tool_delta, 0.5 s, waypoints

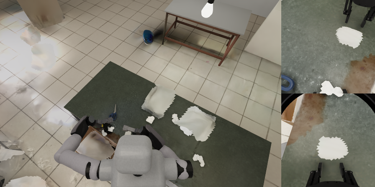R -76 1363 403, -40 91 13, 30 0 95, 41. L -282 1379 472, 52 86 5, 9 0 -100, 60. Camera 1394, 0 85 53, 100 0 0

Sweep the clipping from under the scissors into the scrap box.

R489506478501500500499 L470497482502499497501
